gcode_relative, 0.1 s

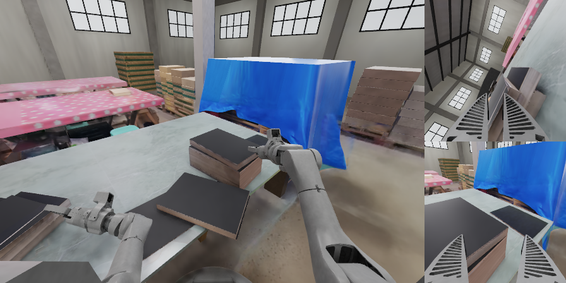R 520 -244 227, 90 -3 -43, -2 -100 3, 119. L 223 613 130, 21 98 1, 42 -8 -90, 31. Base. Camera -236 25 665, 88 -2 -47, -1 -100 1

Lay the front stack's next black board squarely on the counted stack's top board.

T2 G91 G1 X1.3 Y5.5 Z0.3 A-0.1 B-0.1 C0.1 S30.9
